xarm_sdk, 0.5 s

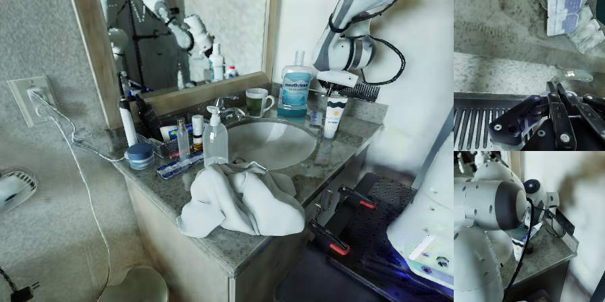R 452 -487 90, 25 -43 -87, 95 28 14, 6. Camera 85 544 382, 60 -62 -51, -72 -69 0
arm.set_servo_cartesian([451.9, -487.2, 90.2, 171.0, 28.7, 101.9])
arm.set_gripper_position(60)

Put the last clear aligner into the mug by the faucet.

arm.set_servo_cartesian([411.7, -439.4, 120.9, 168.5, 23.6, 100.4])
arm.set_gripper_position(4)
